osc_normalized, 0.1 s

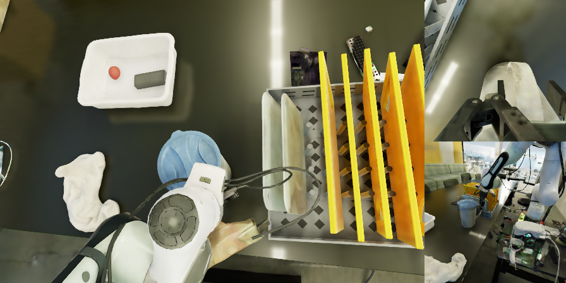R 474 -32 208, 11 7 -99, -54 84 0, 53. Camera 453 -195 906, 25 24 -94, 6 -97 -24

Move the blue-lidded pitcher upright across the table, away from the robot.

[-0.003, 0.002, -0.003, -0.006, 0.001, 0.000, 0.75]
